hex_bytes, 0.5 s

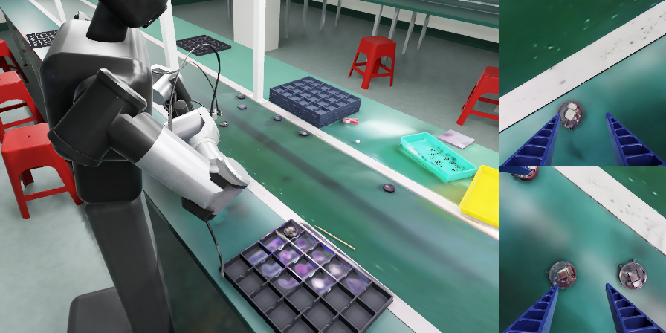R -138 726 904, 9 91 42, 98 0 -21, 57. L -175 728 1087, 41 91 5, 13 0 -99, 57. Camera 788, 0 60 80, 100 0 0

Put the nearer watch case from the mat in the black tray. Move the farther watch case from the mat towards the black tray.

80872F83B9167DD5987037C378380B800800800719
